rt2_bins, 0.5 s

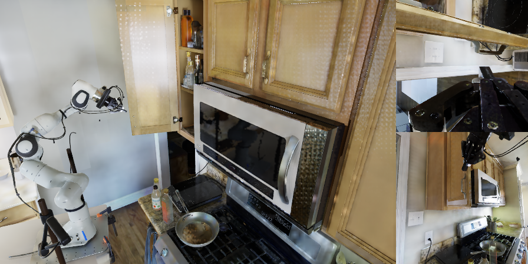R 364 329 674, 79 -12 -60, -61 -17 -77, 0. Camera 268 -1373 1243, 31 86 -41, 94 -35 -1

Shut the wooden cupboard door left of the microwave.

0 138 86 139 119 119 124 255
